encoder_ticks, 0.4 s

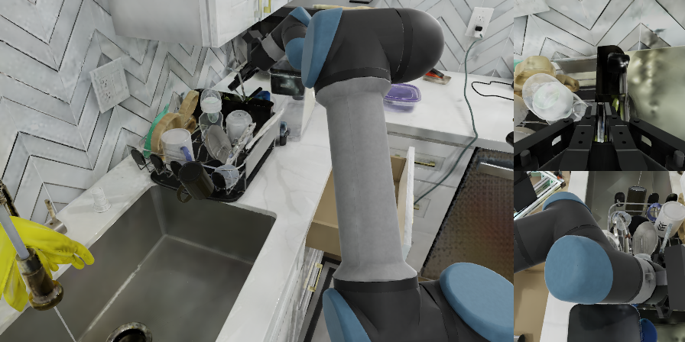R joints -204 -44 61 -119 -46 -56, 867 -57 209, 42 57 -71, 65 -74 -21, 7. Camera -83 405 652, 70 -40 -60, -50 -87 0
-277,1543,2743,695,1522,1411,7

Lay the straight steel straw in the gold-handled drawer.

-292,1527,2807,544,1600,1477,0
